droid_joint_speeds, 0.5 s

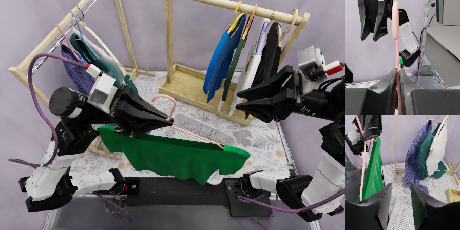R joints 14 71 137 -61 -62 4, 88 -123 602, 23 97 3, 97 -23 3, 31. L joints -52 59 98 -12 45 -20, 31 51 602, -16 -94 31, -99 17 1, 5. Camera -177 31 961, 52 2 -85, 2 -100 -1

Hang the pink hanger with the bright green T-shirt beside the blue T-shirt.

[0.03, 0.06, 0.10, -0.03, -0.06, 0.00, 0.66, 0.06, 0.06, -0.01, 0.02, -0.05, 0.04, 1.00]
